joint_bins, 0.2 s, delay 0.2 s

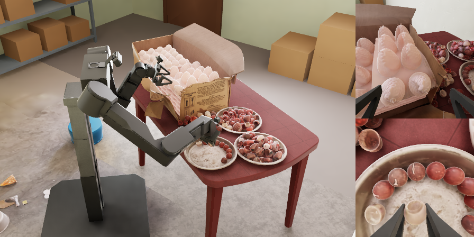R joints -55 25 69 -73 -56 2 67, 539 -88 42, 25 22 -94, 73 -68 4, 29. L joints 6 -8 6 142 9 2 -80, 360 240 264, 93 1 -37, 0 -100 -1, 99. Camera 172 -1542 1217, 11 82 -56, 99 -13 0

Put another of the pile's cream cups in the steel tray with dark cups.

128 128 128 128 128 128 128 65 128 128 128 128 128 128 128 253
